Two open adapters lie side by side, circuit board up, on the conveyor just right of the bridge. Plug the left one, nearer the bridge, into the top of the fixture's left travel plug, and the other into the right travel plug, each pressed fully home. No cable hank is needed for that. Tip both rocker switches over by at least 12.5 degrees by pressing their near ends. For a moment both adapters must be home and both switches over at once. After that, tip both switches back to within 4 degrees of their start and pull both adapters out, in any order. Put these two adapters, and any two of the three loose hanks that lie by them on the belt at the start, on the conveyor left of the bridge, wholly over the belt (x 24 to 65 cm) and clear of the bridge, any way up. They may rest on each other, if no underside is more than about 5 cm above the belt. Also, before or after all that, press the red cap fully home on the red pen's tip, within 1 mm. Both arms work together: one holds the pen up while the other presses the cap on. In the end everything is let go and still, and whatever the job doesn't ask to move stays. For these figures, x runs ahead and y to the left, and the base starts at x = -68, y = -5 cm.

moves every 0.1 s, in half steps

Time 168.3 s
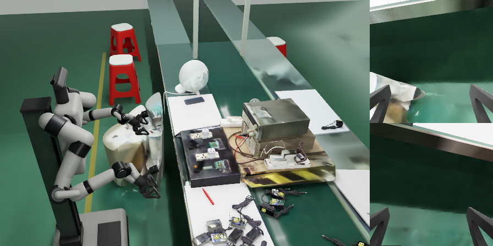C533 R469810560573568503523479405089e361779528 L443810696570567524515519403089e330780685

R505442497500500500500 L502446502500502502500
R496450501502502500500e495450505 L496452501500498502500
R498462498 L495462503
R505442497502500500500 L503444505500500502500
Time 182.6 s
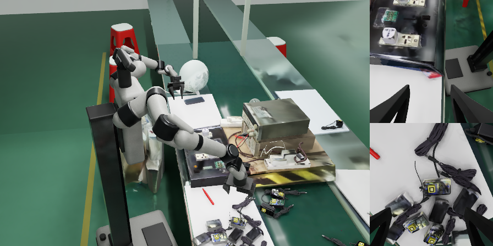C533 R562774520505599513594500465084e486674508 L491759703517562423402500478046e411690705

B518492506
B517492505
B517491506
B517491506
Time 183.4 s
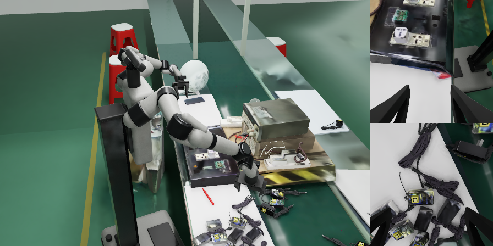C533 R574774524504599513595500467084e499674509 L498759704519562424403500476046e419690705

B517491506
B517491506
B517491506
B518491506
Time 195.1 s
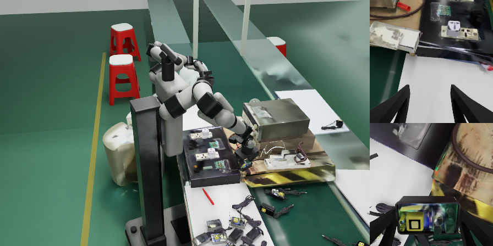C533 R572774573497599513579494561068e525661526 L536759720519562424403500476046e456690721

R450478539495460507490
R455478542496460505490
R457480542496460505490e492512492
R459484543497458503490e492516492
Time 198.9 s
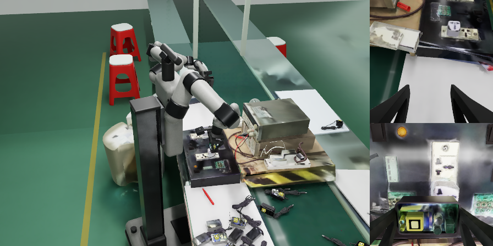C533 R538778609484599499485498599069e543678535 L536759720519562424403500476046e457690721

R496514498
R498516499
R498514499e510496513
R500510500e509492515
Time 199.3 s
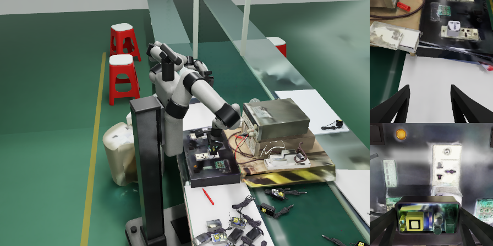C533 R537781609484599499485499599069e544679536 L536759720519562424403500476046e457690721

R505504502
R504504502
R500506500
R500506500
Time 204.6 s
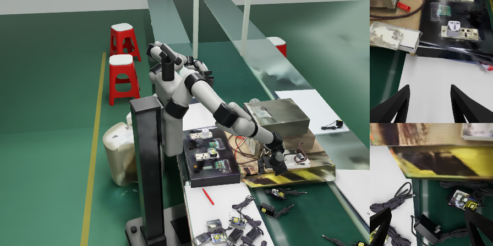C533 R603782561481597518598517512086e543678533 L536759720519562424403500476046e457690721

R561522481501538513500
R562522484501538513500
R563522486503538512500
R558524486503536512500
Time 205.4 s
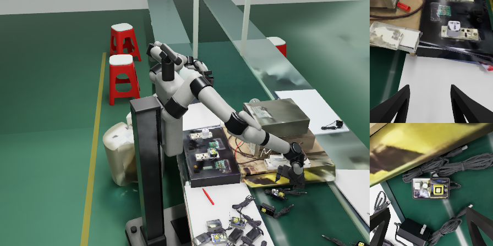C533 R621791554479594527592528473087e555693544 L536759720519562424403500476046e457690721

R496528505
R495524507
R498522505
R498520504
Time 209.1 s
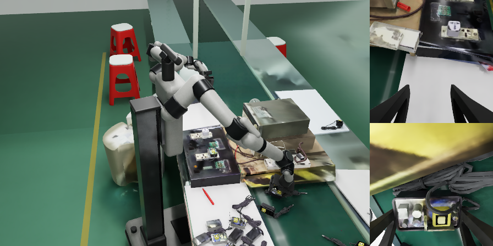C533 R614806557477595519593528475069e556701546 L536759720519562424403500476046e457690721

R517424490
R516458488
R501492494
R495498498
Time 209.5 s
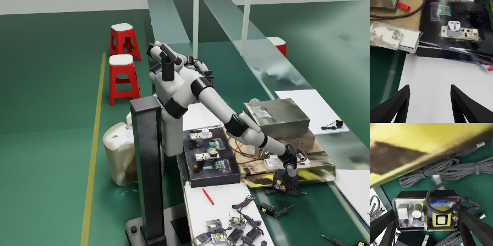C533 R617799555479596519593525474069e555696544 L536759720519562424403500476046e457690721

R498496499
R500494500
hold
hold
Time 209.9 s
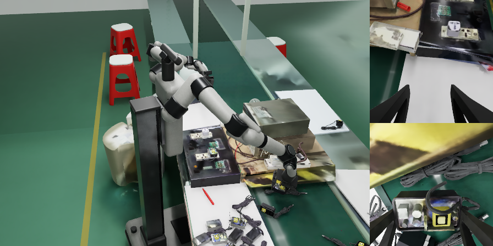C533 R616799555479596519593526474069e554695543 L536759720519562424403500476046e457690721

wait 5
R493464501500494500490
R484426506501490498490
R471426511501480492490
R460446511501470487490
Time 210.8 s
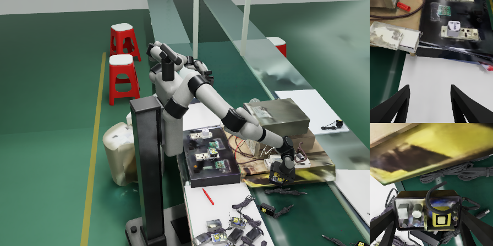C533 R611788559478596518596525484069e550686539 L536759720519562424403500476046e457690721

R467480505501478492490
R462486507501478492490
R457476514499468487490
R467478512500476491490
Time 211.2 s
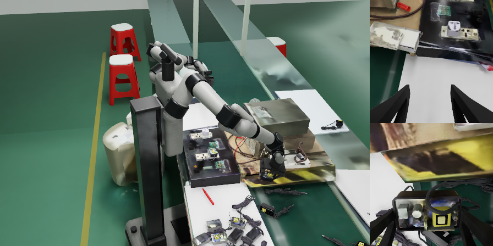C533 R600785562478596515598522502069e544679534 L536759720519562424403500476046e457690721

R474476510500478489490
R461474514502470486490
R466480513502476490490
R469480510502476490490
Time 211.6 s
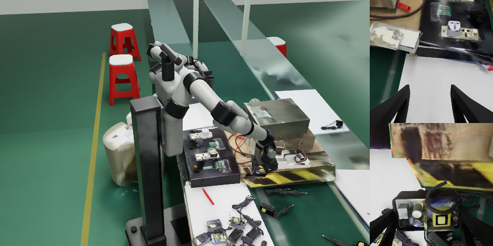C533 R592782565481597513597517519069e539674531 L536759720519562424403500476046e457690721

R461474514501468487490
R465480515501476492490
R469482515502476490490
R460476515502468486490
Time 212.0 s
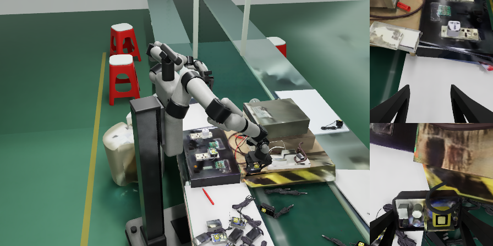C533 R584778569484598511592511537069e533669529 L536759721519562424403500476046e457690721

R465480515502476490490
R469480515502478490490
R463474519501470487490
R464482521503476493490
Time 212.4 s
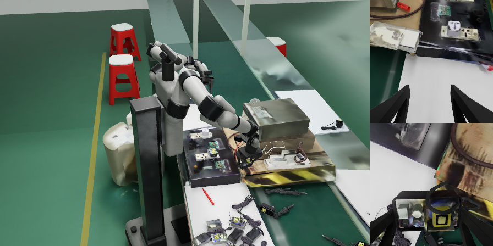C533 R574774573486599510585506553069e526666527 L536759720519562424403500476046e457690721

R470484524502476490490
R467480531501470487490
R463482534503474493490
R471486535502478495490
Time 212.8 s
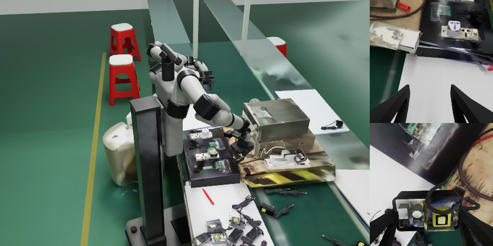C533 R567771579490599509575502566069e522664526 L536759720519562424403500476046e457690721

R469486541501476494490
R464486547502476496490
R470488548500478496490
R474490554500478496490
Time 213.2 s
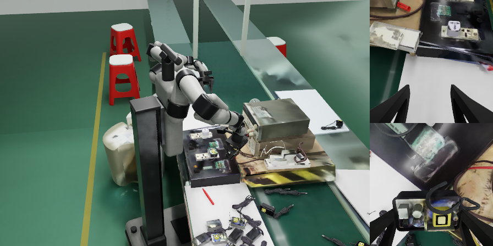C533 R561769587491599508565500576069e522664526 L536759720519562424403500476046e457690721

R465490565501476498490
R467492564501476498490
R469494565499478497490
R469494570501476498490
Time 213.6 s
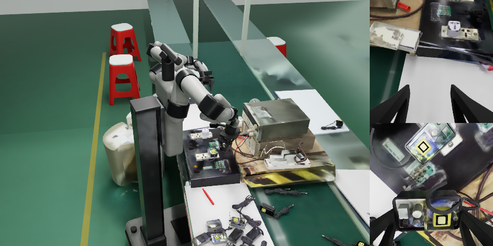C533 R554767600490599507553499585069e528665529 L536759720519562424403500476046e457690721

R478494549501482498490
R483496549501484498490
R481496559499480497490
R471494575501474498490e561504551
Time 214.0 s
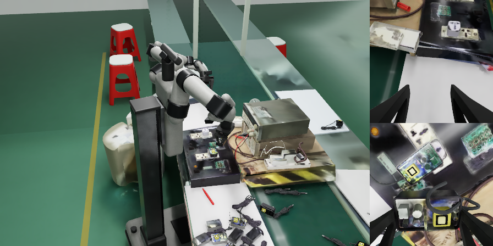C533 R550767608490599505545500589069e534667532 L536759720519562424403500476046e457690721

R480496555503482499490e541494542
R488498552502484496490
R492500562502484496490
R477500577501476498490
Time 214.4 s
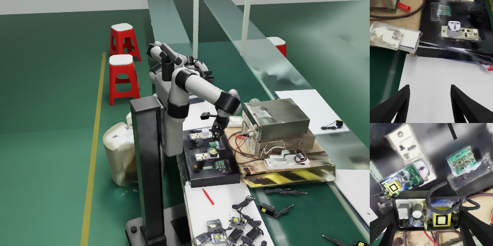C533 R545766621490599504532499595069e544668542 L537759720519562423403500476046e457690721

R481500553503484499490
R483506549500484500490
R486506562501482498490e541508566
R479504583503476499490e546512584
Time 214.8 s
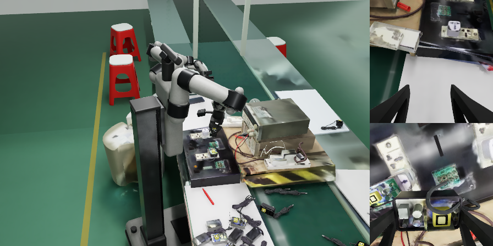C533 R541767632489599502520500598068e553672552 L537759720519562423403500476046e457690721

R486502557503484497490
R489504554503486499490
R489508565503484499490
R483508582503478499490
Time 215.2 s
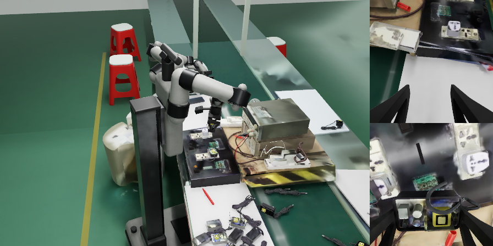C533 R538768643490599502510499600068e558675564 L536759720519562423403500476046e457690721

R482506556502484501490
R484506556503484499490
R484508565501480498490
R481508583503476499490
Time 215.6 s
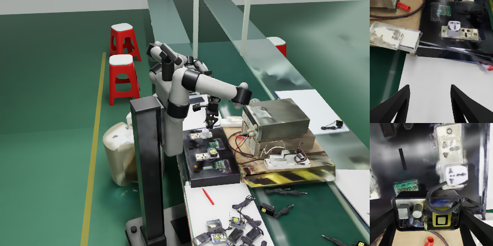C533 R535770654490599500499500600068e562679575 L536759720519562424403500476046e457690721

R482504560504482500490
R488512547503486499490
R491518544503488499490
R492518549503488499490
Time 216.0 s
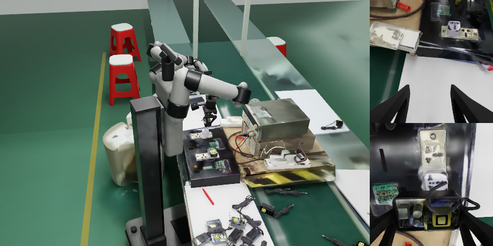C533 R533773663490600499490500600068e563684584 L536759721519562424403500476046e457690721

R488510536502490501490
R497514523503494499490
R499516513
R499518508
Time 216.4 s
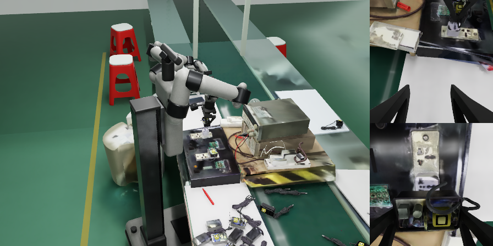C533 R532776665490600499487500599068e563687588 L536759721519562424403500476046e457690721

R499518508
R500516509
R500516509
R498516505
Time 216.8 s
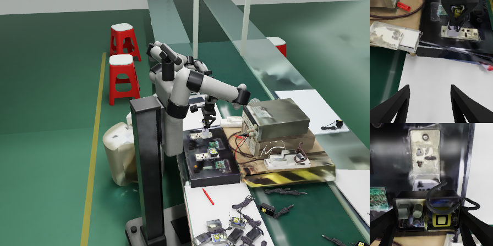C533 R532779665490600499487500599068e563688588 L536759721519562424403500476046e457690721

R499512508
R499506508
R500502509
R499500508
R499500508
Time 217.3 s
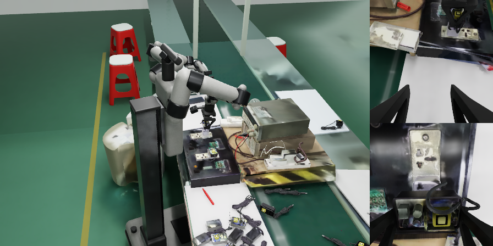C533 R532780666490600499487500599068e563689589 L536759721519562424403500476046e457690721

R499500508
R499500506
hold
hold
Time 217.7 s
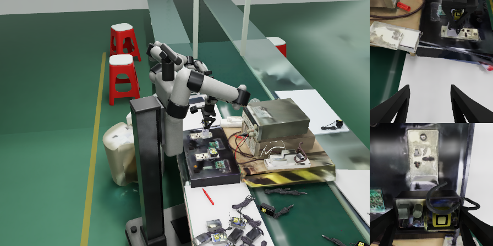C533 R532780666490600500486499599068e563690589 L536759721519562424403500476046e457690721

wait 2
R498504499
R498508499
R496510498
R496510498
R498508499
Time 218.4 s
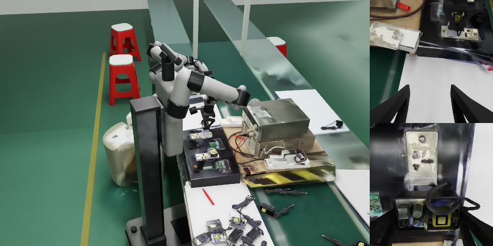C533 R532782666490600500486498599068e563690590 L536759721519562424403500476046e457690721

R500508500
R501508498
R501508498
R501508498
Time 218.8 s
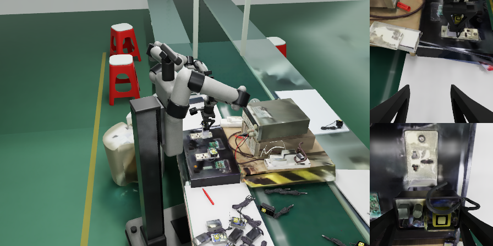C533 R532783667490600500486498599068e563691590 L536759721519562424403500476046e457690721

R501508498
R501510498
R501512498
R500500500
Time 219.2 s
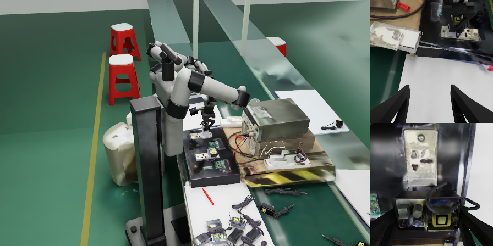C533 R532783667490600500486498599068e563691590 L537759720519562423403500476046e457690722

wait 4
R499498497
R501496498
R502496496
R502498496
R500498496
R498498495
R498498495
R500502496
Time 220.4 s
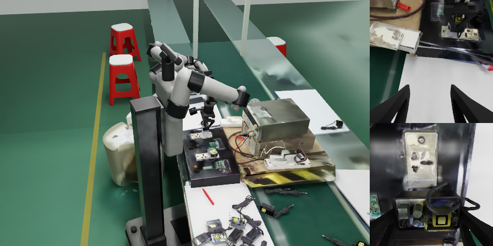C533 R531783667490599500486498599068e563691590 L537759720519562423403500476046e457690722

R502506495
R502508495
R502510495
R501510494
R502510495
R502510495
R503506493
R503504493
R502504495
R500500500
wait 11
R503500497
R503500497
R505500498
R506500496
R506500496
R505500498
R505500498
R505500498
R506500496
R506500496
R507500494
R506502496
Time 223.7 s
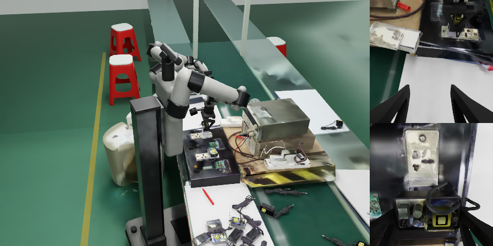C533 R532783666490600500486498599068e563691589 L537759720519562423403500476046e457690722

R503504497
R503508499
R503508499
R503510499
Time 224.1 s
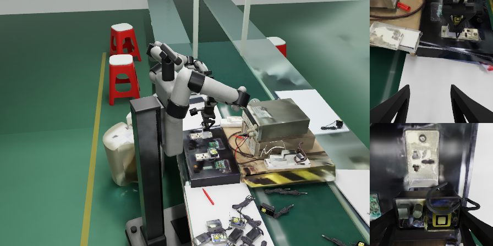C533 R532784666490599500486498599068e563692590 L537759720519562423403500476046e457690722

R503506499
R501506498
R503508497
R503512497
R500500500
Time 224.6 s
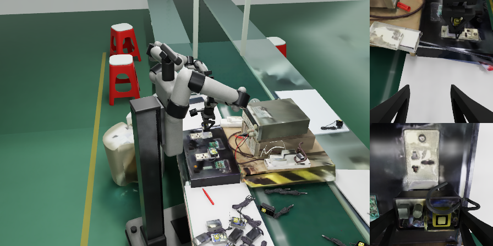C533 R532785666490599500486498599068e563692590 L536759720519562423403500476046e457690722

R500500500
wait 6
R500502500
R501506498
R501508498
R503510499
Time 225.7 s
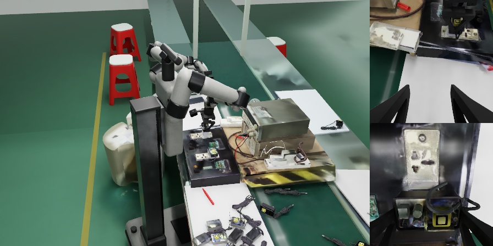C533 R532785666490600500486498599068e563693590 L536759720519562423403500476046e457690722

R503510499
R503512499
R501510498
R503510499
R503512499
R503514499
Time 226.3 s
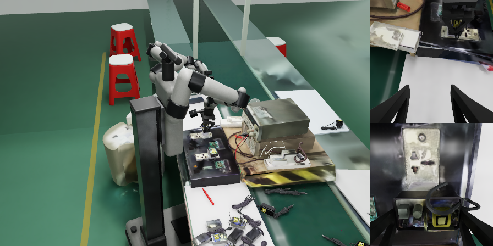C533 R532786666490600500486498599068e563693590 L537759720519562423403500476046e457690722

R500500500
hold
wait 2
R500502500500500500516
R500502500500500500516
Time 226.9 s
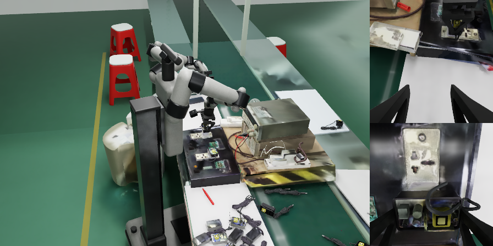C533 R532787666491600500486499599074e563693590 L537759720519562423403500476046e457690722

R500502500500500500515
hold
hold
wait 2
R498468499
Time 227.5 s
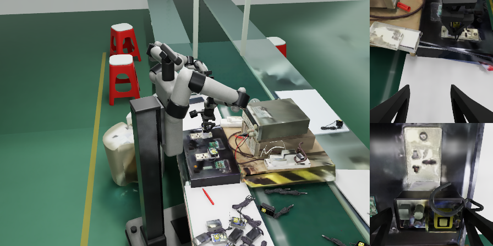C533 R532787666491600500486499599082e563693590 L537759720519562423403500476046e457690722

R498438499
R500418500
R514440469501512503494
R515464435500522511493
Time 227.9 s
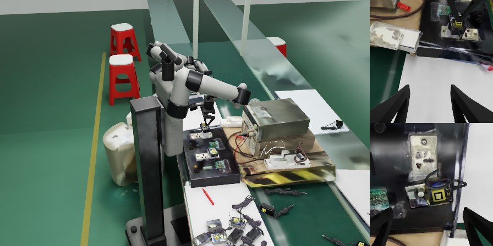C533 R531774664488599502489497599078e563686585 L536759721519562424403500476046e457690721

R517480436500522511500
R517486437500522509492 L491502470502504501493
R511488435500524509493 L482506442505510502493
R512490424499526513500 L473510427509514504500
